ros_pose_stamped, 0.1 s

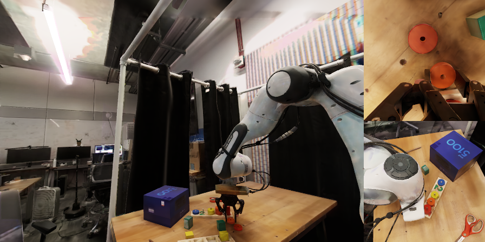R 542 -26 13, -1 0 -100, 65 76 0, 35. Camera -74 489 392, 90 -41 14, -40 -91 -4
pose: {position: {x: 0.5421, y: -0.0260, z: 0.0134}, orientation: {x: -0.344, y: -0.939, z: 0.000, w: 0.004}}
gripper: {position: 0.0349}

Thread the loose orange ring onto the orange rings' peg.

pose: {position: {x: 0.5415, y: -0.0258, z: 0.0412}, orientation: {x: -0.350, y: -0.937, z: 0.000, w: 0.004}}
gripper: {position: 0.0003}
